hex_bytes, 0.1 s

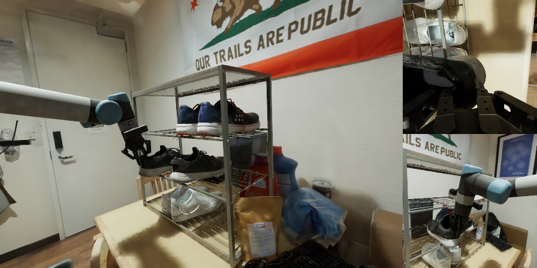R -280 196 792, 19 97 15, -75 24 -61, 15. Camera 506, -1 12 99, 100 7 0

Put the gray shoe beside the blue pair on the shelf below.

803804809800800800FFA
